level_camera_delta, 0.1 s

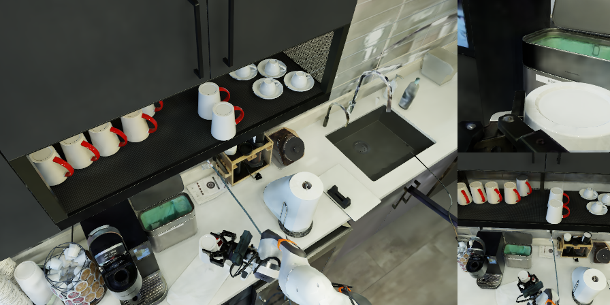R -81 1376 640, -92 11 39, 39 1 92, 74. Camera 1618, 0 78 63, 100 0 0

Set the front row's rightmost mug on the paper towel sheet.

R477573526503501504460
